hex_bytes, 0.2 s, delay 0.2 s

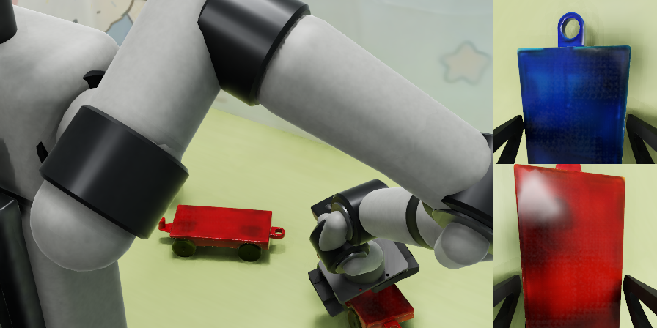R 167 757 734, 16 91 39, 89 -30 34, 89. L -191 760 987, 16 92 35, 26 30 -92, 89. Camera 792, 0 59 81, 100 0 0

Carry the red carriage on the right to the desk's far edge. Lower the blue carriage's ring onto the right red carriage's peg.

8008008008008008000157FA7F7801800800800002
